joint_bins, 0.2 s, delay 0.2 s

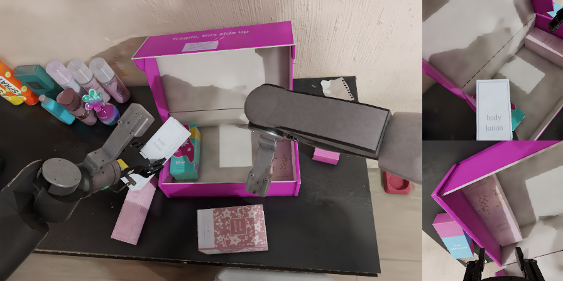R joints 108 15 -114 -86 1 1 70, 491 -28 139, 32 -8 -94, 35 93 4, 46. L joints -101 88 99 -128 -75 56 -4, 419 264 192, 55 -22 -80, -63 -74 -23, 50. Camera 158 -18 838, 40 20 -89, 7 -98 -19

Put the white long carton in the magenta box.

130 144 122 116 124 132 125 251 155 94 105 150 174 118 95 154
